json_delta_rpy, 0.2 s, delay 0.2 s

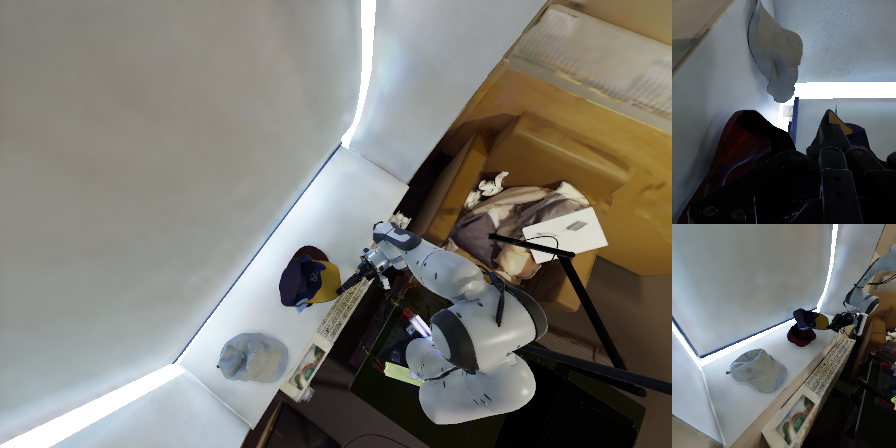R 434 -34 132, 34 93 -12, 11 9 99, 1. Camera 465 -61 1112, 13 -20 -97, -84 -54 0

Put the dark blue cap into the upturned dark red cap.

{"arm": {"position": {"x": 2.5, "y": 5.1, "z": -12.0}, "rotation": {"roll": 0.2, "pitch": -0.1, "yaw": 0.1}, "grip": 0.00}}
